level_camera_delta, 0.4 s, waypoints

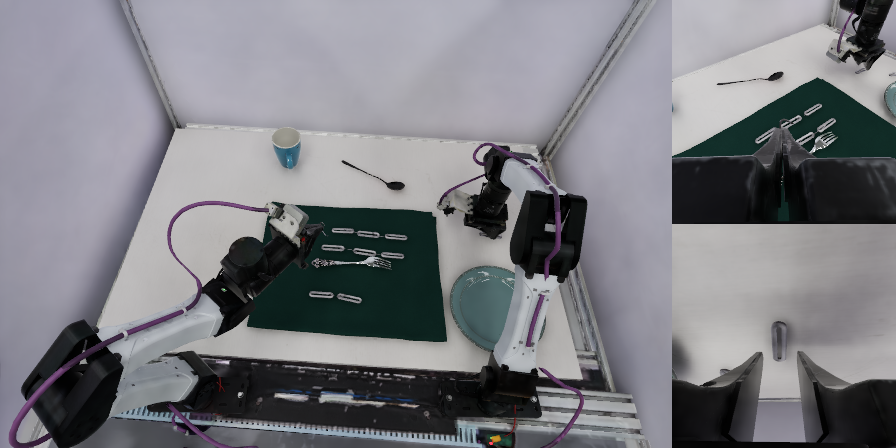R 420 903 574, 0 100 -2, 17 2 99, 33. L -30 709 452, 65 2 76, 76 0 -65, 1. Camera 930, 1 84 55, 100 -1 0

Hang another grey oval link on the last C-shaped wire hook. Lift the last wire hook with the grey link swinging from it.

R499515499500500500501 L500500500500500500499
